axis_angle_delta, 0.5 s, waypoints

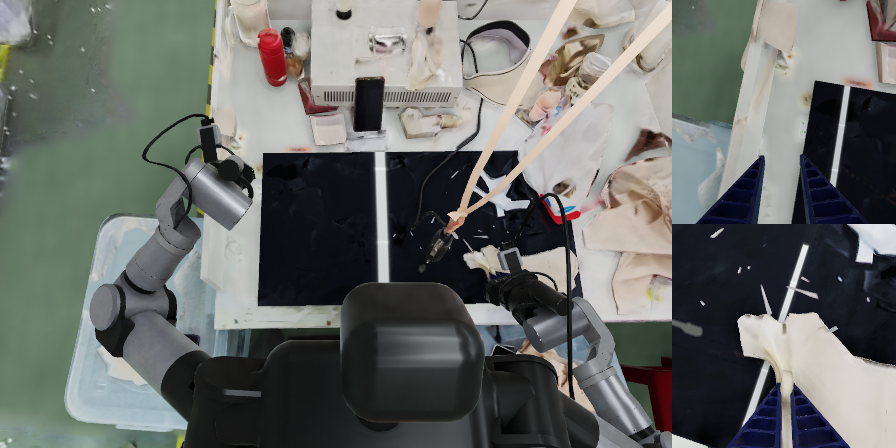R 279 -327 33, 56 18 -81, 31 -95 0, 9. L 469 289 216, 53 11 -84, 21 -98 0, 31. Camera 44 53 1224, 29 0 -96, -1 -100 0

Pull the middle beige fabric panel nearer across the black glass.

right position: -6.7 3.1 15.2; rotation: 0.99 0.14 0.02 27.2; gripper: 0.0
left position: 0.0 0.0 0.0; gripper: 3.2
